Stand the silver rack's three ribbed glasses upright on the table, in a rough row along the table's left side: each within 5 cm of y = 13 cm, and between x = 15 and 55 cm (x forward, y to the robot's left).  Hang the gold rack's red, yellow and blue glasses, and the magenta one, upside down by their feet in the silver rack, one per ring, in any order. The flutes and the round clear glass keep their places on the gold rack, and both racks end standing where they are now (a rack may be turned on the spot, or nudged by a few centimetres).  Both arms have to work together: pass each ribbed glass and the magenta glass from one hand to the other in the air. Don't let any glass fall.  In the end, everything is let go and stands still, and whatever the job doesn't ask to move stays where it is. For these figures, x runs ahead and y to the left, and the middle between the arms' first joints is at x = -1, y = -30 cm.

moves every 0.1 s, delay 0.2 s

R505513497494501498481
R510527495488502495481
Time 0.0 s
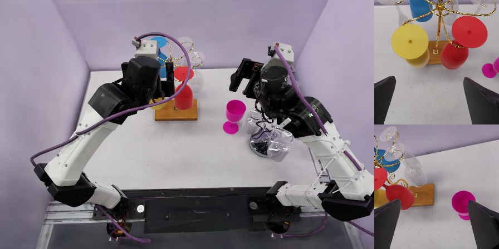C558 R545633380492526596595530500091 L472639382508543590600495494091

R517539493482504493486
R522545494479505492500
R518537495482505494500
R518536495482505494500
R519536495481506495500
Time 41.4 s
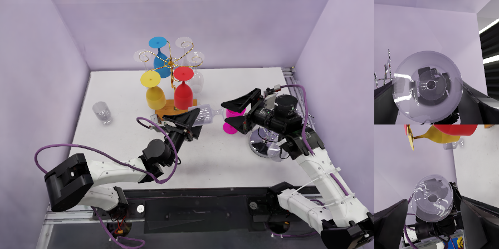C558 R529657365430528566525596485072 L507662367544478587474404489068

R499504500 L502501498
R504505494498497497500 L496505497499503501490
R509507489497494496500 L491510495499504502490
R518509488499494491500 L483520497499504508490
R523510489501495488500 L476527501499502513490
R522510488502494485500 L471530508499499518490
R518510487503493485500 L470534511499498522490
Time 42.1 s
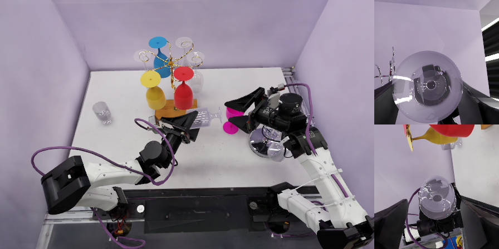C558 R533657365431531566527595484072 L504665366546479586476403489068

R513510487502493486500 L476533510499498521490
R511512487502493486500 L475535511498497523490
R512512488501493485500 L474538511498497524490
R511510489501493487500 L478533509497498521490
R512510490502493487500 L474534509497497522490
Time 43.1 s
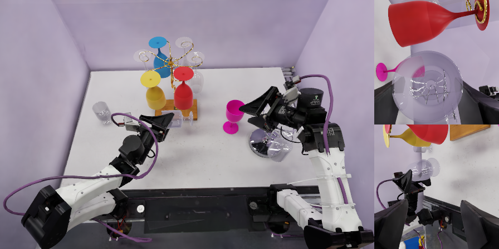C558 R546657362439542567554584497072 L480680375538498592518402490068

R511509490501493488500 L471531506496497521490
R512511489500492487500 L471533506495497522490
R509510489500493489500 L475529504495498519490
R511509489500493488500 L471529505495497520490
R511510488500492487500 L469528505495497522490
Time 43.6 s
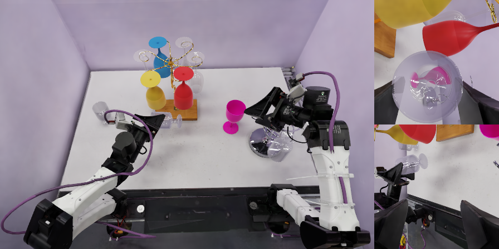C558 R552657361444548567567574503072 L466688379530509595542409495068

R510508489500493489500 L473524504495497519490
R511508490500492488500 L470523505495496520490
R512510488499492488500 L468521505495497521490
R510508489499493490500 L472515505496497517490
R511509489499492489500 L468513508496496519490
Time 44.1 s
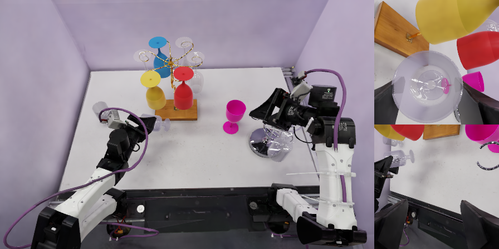C558 R557657359448554566577564509072 L455696381521520596560420503068

R511509487499492488500 L468511509495497520490
R510508489499493490500 L473507509496498517490
R511508489499492489500 L466504511496497518490
R512509488499492488500 L466503511495498519490
R511508489499493490500 L470501510496498517490
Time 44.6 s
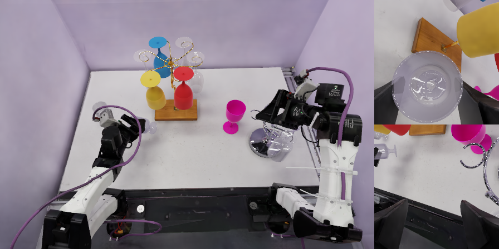C558 R561657358452558566583554514072 L443702384510528595574433512068

R512508489499493489500 L466500511496498519490
R513509488499492488500 L465501510495498520490
R511508489498493490500 L467501509495498517490
R512509490498493490500 L463501509494498518490
R513510489497494490500 L461501509494498519490
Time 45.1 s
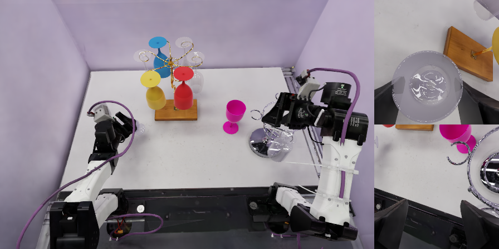C558 R567657357456561566589542520072 L430706387498536593585451521068

R511509490498494491500 L464500508494498518490
R512509490498494490500 L461500508493498518490
R512510489497494490500 L460500508493498519490
R511509490497495491500 L460498508493497518490
R512511489496494491500 L457499508494497518490
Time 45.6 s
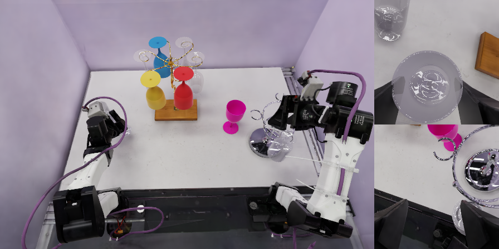C558 R572658356462565566592529525072 L415709389485543589592472529068

R513512488496494491500 L455499509494496518490
R511512489496494492500 L459497508495496516490
R512513488496494492500 L462498509496496514490
R511514487496493492500 L467497509497497513490
R509513488496494493500 L471495509499497511490
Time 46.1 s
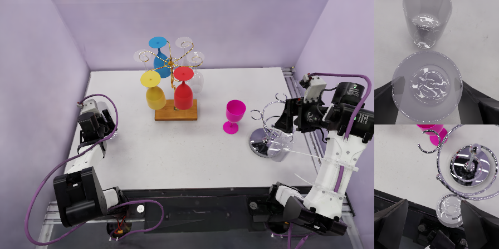C558 R578660354467568565594520527072 L403714390476549584594489534068

R507513489495494494500 L478499507499498508490
R503513489495494496500 L485499505500498506490
R503513490494495497500 L489500504501499505490
R502512490494496498500 L490502503501499504490
R501512490494496499500 L491504501500498503490
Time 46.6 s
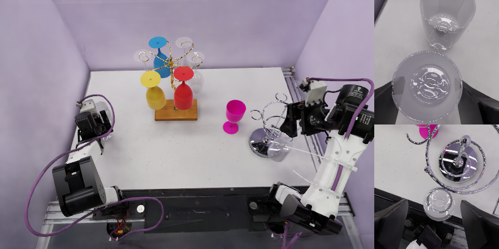C558 R582661353471571564594510531072 L397717391471551581594497535068

R500512491494497500500 L492506499499498502490
R500512491494497500500 L493508498
R500512491494497500500 L493510499499498502490
R501513490494497500500 L493512499
R500513491494497500500 L494511499
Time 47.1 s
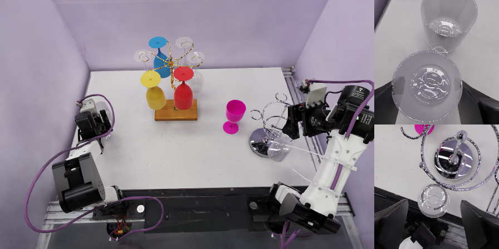C558 R584662352473573563594506533072 L396718392471550582594498534068

R498512491494497501500 L494507498
R496512492494497502500 L494503498
R495512492494498503500 L495503497
R495511492494498504500 L495504496
R495511492494498504500 L495504496
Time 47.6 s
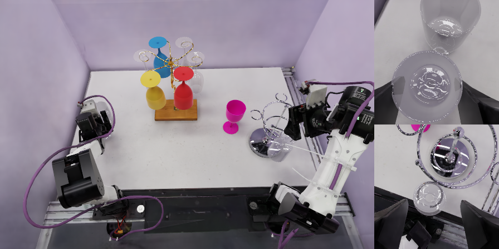C558 R585662352475573563594503534072 L396720393471549582594499534068

R495510493494499504500 L495504496
R495508496496499503500 L496503497
R496504498498499502500 L497503498
R498501499 L499502498
L500502498
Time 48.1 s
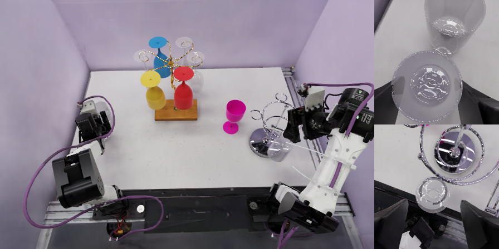C558 R585665350473576559594507535072 L395720392469549581593500536068

L500502498
R499499501 L501502499
R499499501 L501502499
R499499501 L501502499
R500499502 L501502499
R500499502 L501502499
L501502499
L501502499
L501502499
L501502499
L501502499
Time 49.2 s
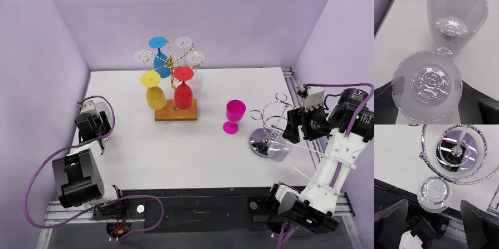C558 R584665350472576559593508535072 L394720392468549581593500536068

L501502499
L501502499
L501502499
L501502499
R498506504499497501500 L501502499500500500524
R497512506498495502500 L501502499500501500524
R496514506498494503500 L501502499500500500523
R497515504497495503500 L501502499
R499513502497497502500
R499512500497498501500
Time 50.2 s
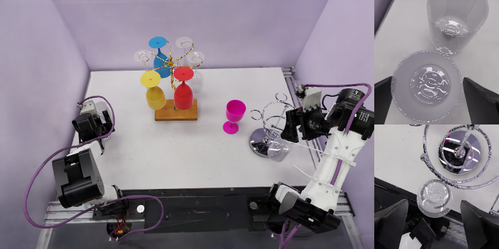C558 R583668351468576556592510538072 L394720392468549581593500536090

R499510499
R499510499 L500498501
R498510499498499500500 L500498501
R498511499 L500498501
R498510498499499500500 L500498501
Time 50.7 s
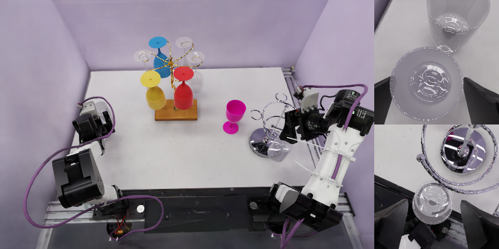C558 R584672352466577553591514538072 L394721391468550581593501536090

R499507498 L500498502
R500504498 L499498502
R500502498 L499498501
R500501498 L499498501
R499502498
